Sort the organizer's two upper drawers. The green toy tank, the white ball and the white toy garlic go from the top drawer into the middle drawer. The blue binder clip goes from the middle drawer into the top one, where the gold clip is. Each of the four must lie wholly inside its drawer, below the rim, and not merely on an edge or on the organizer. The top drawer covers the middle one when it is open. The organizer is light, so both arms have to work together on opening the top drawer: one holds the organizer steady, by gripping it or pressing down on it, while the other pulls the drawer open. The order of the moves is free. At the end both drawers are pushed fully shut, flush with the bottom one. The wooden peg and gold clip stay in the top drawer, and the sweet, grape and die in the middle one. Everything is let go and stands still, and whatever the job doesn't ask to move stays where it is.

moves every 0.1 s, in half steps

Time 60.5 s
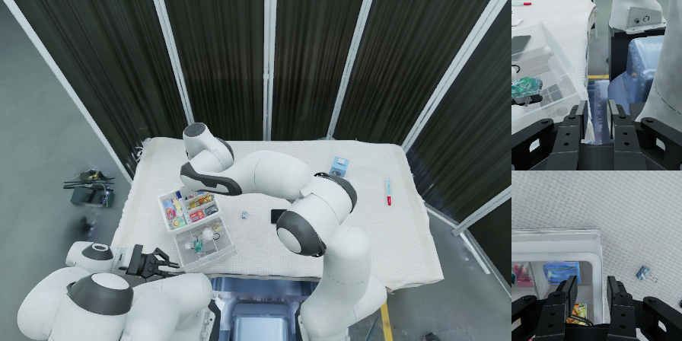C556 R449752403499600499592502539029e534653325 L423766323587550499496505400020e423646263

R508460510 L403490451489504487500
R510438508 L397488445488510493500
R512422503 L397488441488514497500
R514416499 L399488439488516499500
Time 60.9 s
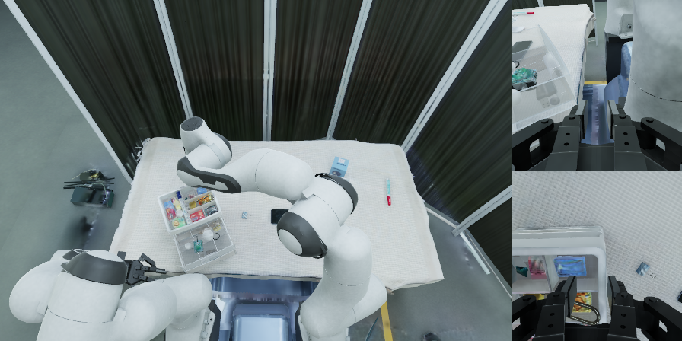C556 R448745402499600498592502538030e534652324 L413764317589546499496506400020e419644272

R513432471500500496526 L419490448488514501500
R509452445498502494526 L442494461488512501500
R509474445498504494525 L461496472488510501500
R511494433498504492513 L471496477488508499500
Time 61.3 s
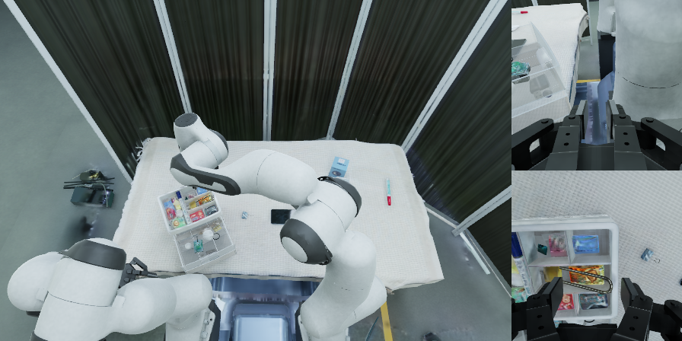C556 R446737395499600496593502537055e535650320 L408763314589546496493505400020e418643277

R514506425496506492500 L473496479490508498500
R516512415496506492500 L473496479490508500500
R521508439498504494500 L473498481490508500500
R521506437498506494500 L481500487492504500500
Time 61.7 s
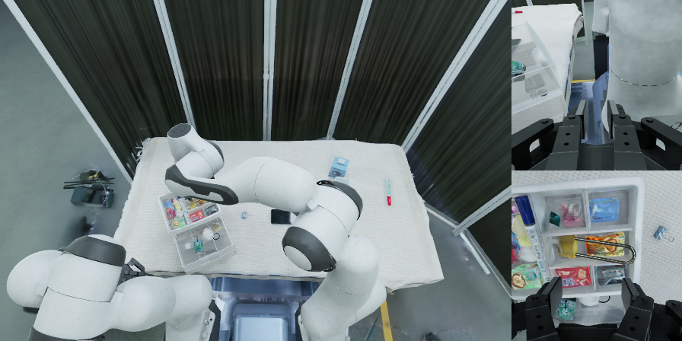C556 R444739382501600491594502534056e536648316 L405763312588546493491502400020e417643279

R521504433498506494500 L490502491494502500500
R518506423498508494500 L498504492
R516506413498508492500 L502502496
R516508409498508492500 L504500500
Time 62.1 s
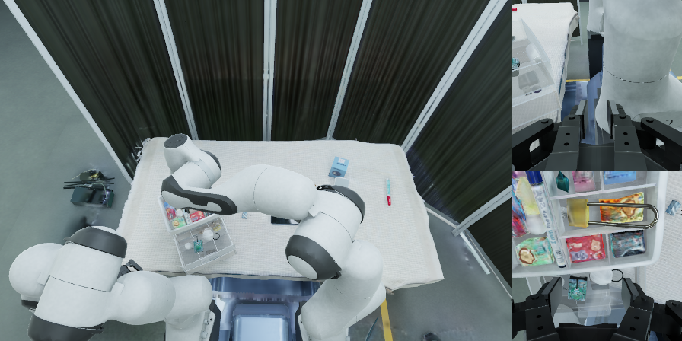C556 R442741370502599486596502529056e536647312 L404763311588546490489499401020e416643283

R516508409496506492500 L504498502
R516508411496506494500 L504498504
R518510415496506494500 L504498504e502500494
R518510417498508494500 L504498504
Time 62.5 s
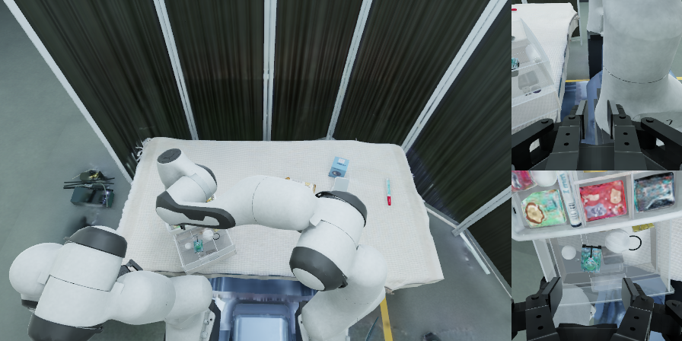C556 R440742354503598481597502525056e537645307 L404763311588546490489499401020e416643283

R516524427498506494500 L504498504
R517534441500506496500 L504498504
R516538459 L504500504
R515544483 L504500504
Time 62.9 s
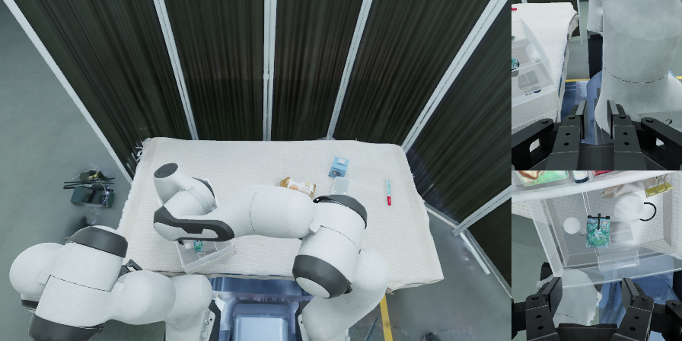C556 R440747343505597477597500523056e537645305 L404763311588546490489499401020e416642283

R516542499 L504500504
R514538509 L506500504
R513534513 L506500504
R509530514 L504500506
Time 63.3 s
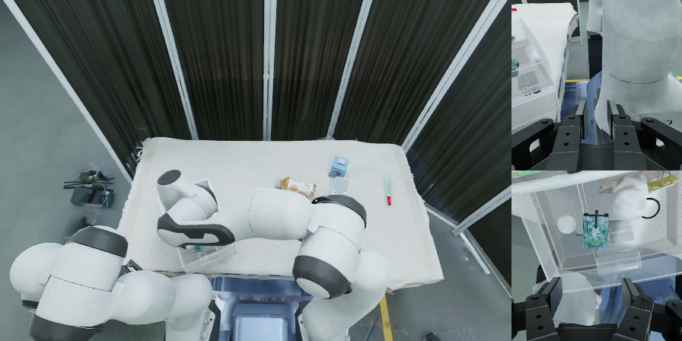C556 R441752342505597478598500522056e537645304 L404763311588546490489499401020e416642283

R507528516 L502500506
R505528516 L500500506
R505528516 L500500506
R505528516 L500500504
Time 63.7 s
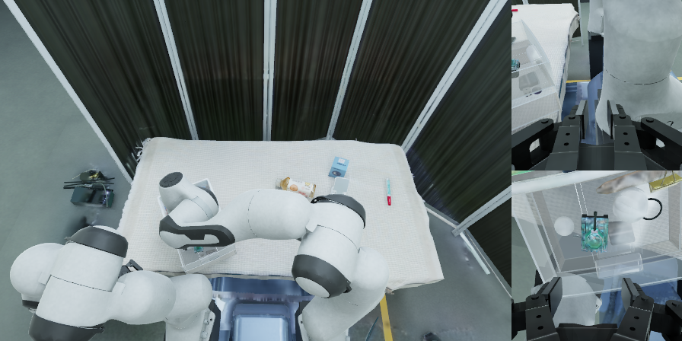C556 R442754342505597478598500522056e537645305 L404763311588546491490500401020e416642283

R505524516
R505518516
R503514516
R503510516
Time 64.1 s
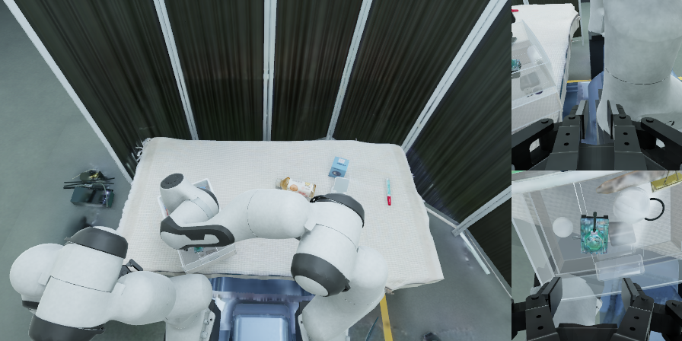C556 R442756342504597478598500521056e536645306 L404763311588546491490500401020e416642283

R503510516
R505508516
R507508514
R507506512
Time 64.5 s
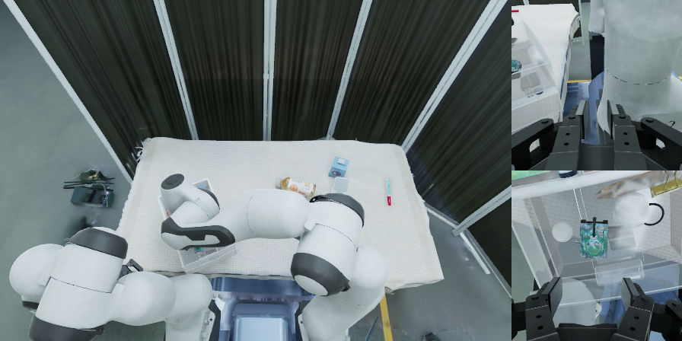C556 R442757342504598479598501522056e536645306 L404763311588546491490501401020e417642283

R504502508
R502500504
hold
hold
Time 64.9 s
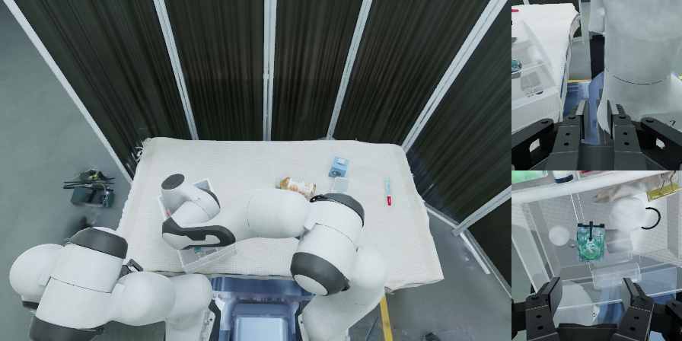C556 R442757344505598480598500522056e536645306 L404763311588546491490501401020e417642283

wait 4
R498518498498504500500
R496536494498508500500
R496552492498508500500
R498558492498508498500
R498546494
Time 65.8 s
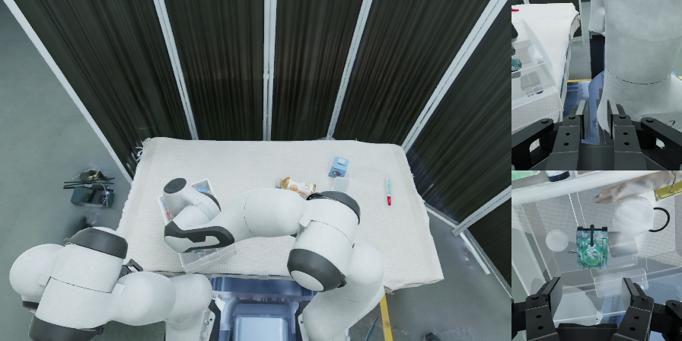C556 R442764343504598480598500520056e535646308 L404763311588546491490500400020e417642283

R498538496
R498530498
R500526500
R500520500
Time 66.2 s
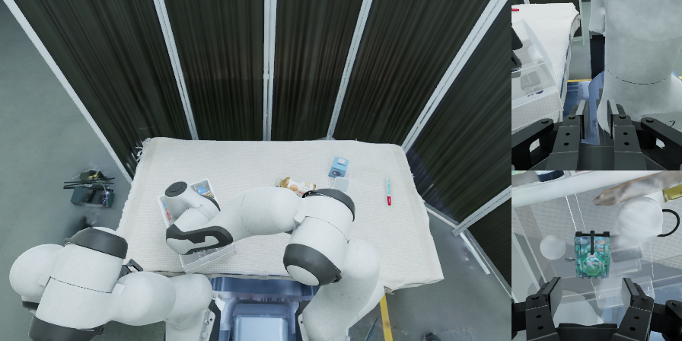C556 R442768343504598479598500520056e533647310 L404763311588546492490500400020e417642283

R500520498
R500520498
R500518498
R500518498
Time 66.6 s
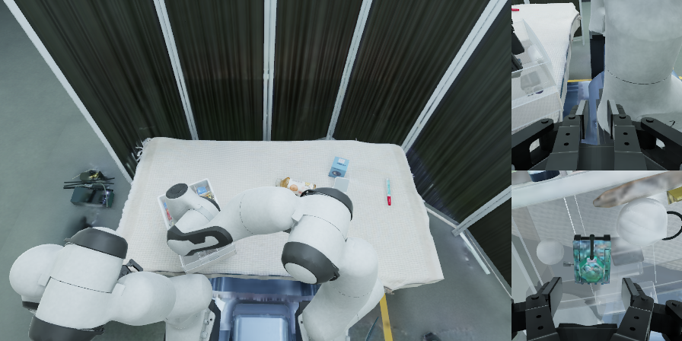C556 R442770343504598479598500520056e532648312 L404763311588546492490500400020e417642283

R500520498
R500516500
R500512500
R500508500
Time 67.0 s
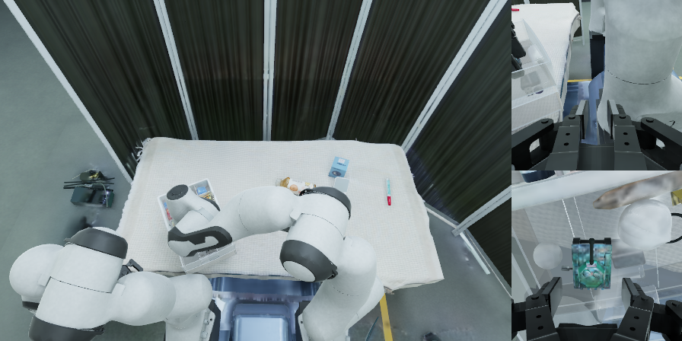C556 R442772343504598479598500520056e531648313 L404763311588546492490500400020e417642283

R500504500
R500504498
hold
hold
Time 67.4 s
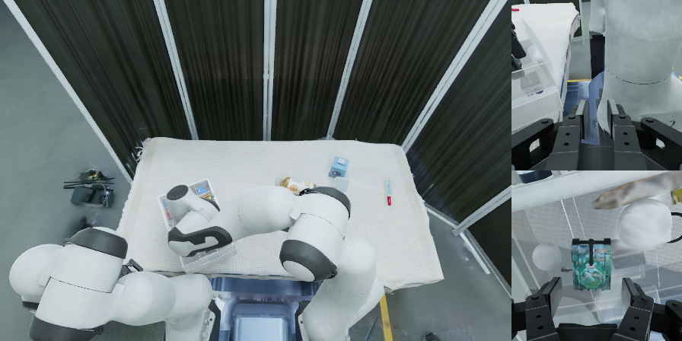C556 R442773343504598479598500519056e531649313 L404763311588546492490500400020e417642283

hold
hold
hold
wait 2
R500498500500500502460
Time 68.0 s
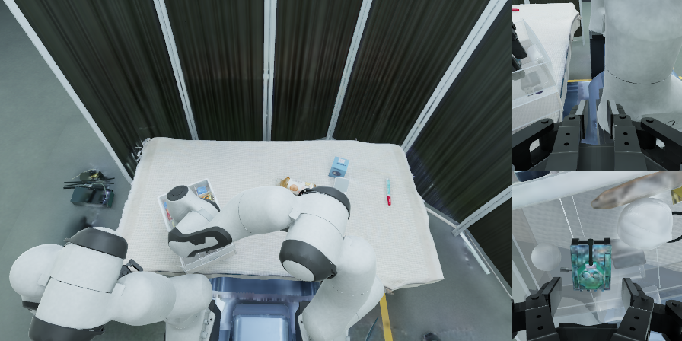C556 R442773343504598479598499518055e531649313 L404763311588546492490500400020e417642283

R500498500500500502460
R502498500500500500460
R502498500500500500460
R502498500500500500469
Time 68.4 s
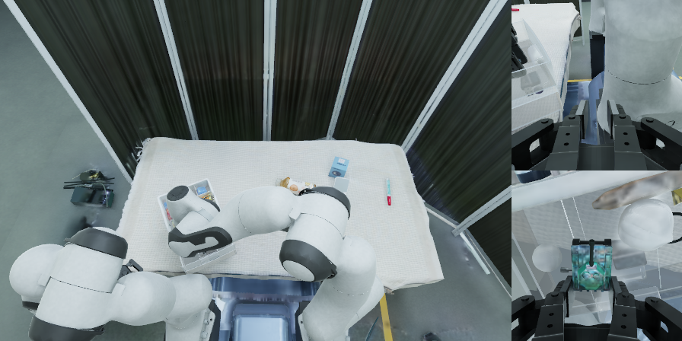C556 R441773343504598479598500518031e531649313 L404763311588546492490500400020e417642283

R502498500500500500469
R502498500500500500469
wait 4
R502476500
R502456500
R502416500
R502380498
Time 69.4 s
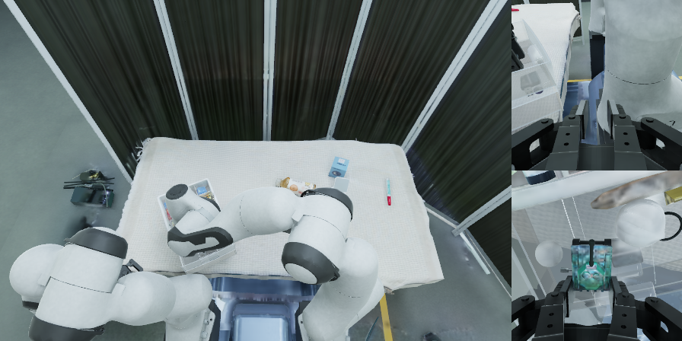C556 R442769343505598481598499518031e533647310 L404763311588546491490500400020e416642283

R502358498
R504352498
R522372507496506502490
R541392516494514502490
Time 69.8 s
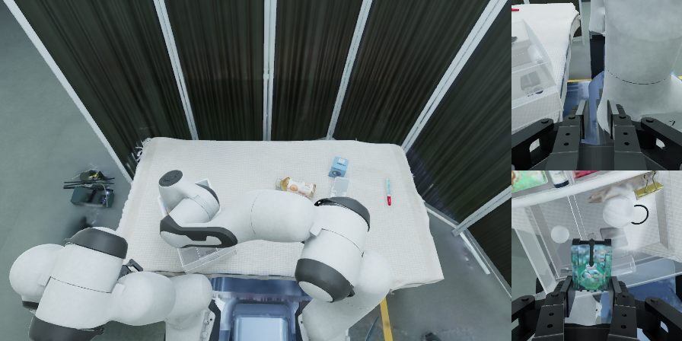C556 R444749345505598482599498516031e539644302 L404763311588546491490500400020e416642283

R561432529492520502490
R576462536492524504490
R584484540494526504490
R569494525494518504490
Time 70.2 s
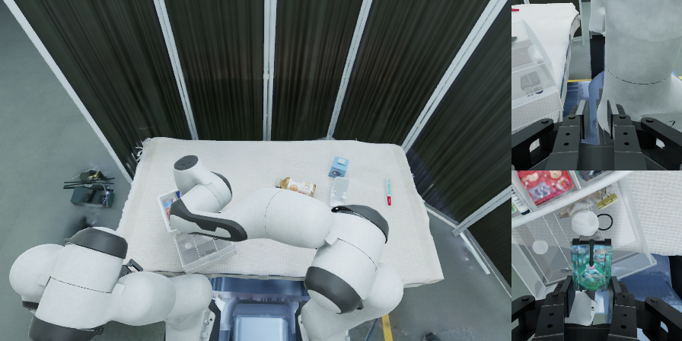C556 R454743352503598481600498502031e544642297 L404763311588546492490500400020e416642283

R569494521494518504490
R567492523496520504490
R575490528496524506490
R582488534496528506490
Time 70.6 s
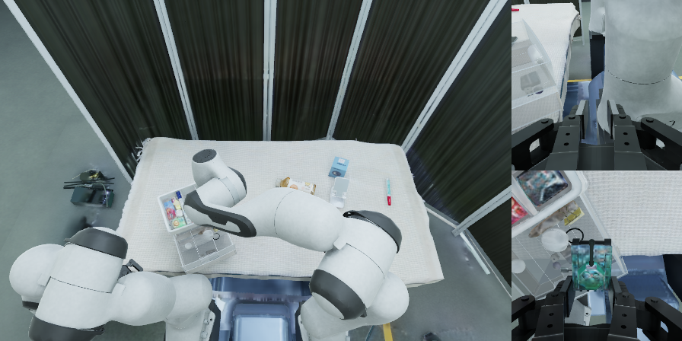C556 R465744358501598480600497491031e547641293 L404763311588546491490500400020e416642283

R584488536496530506490
R582488536498530506490
R557490521498522508490
R551502520498522508490
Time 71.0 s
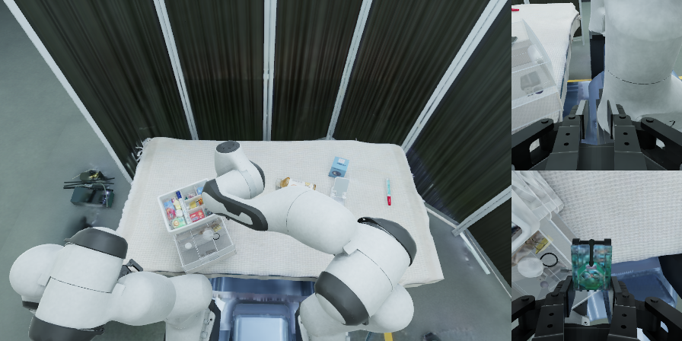C556 R478744364498598480597497477031e551641290 L404763311588546491490500400020e416642283

R551514522498526508490
R553522523498526506490
R543540518498520506490
R529554511498514506490
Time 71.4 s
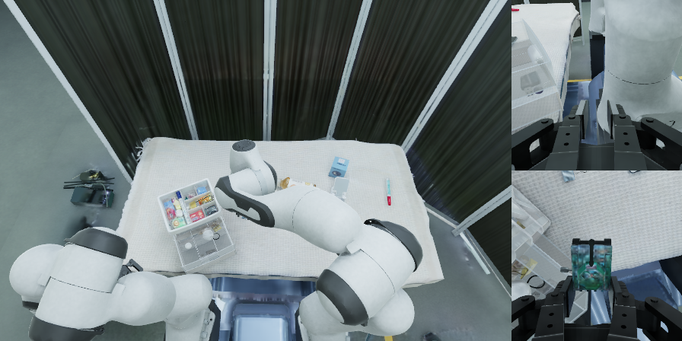C556 R486748369496598481594497467031e552640290 L404763311588546491490500400020e416642283

R508572502498508506490
R496586498498504506490
R488578497496502506490
R484584497496500506490
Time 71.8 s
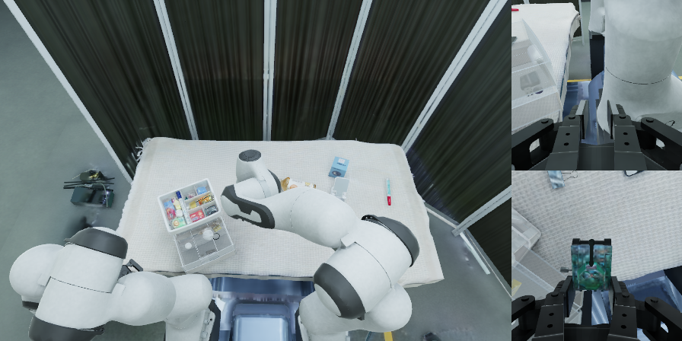C556 R489760369496598482593498464031e551641293 L404763311588546491490500400020e416642283

R480586499496498506490
R480578499496498506490
R482584499496498506490
R482590499496498506490
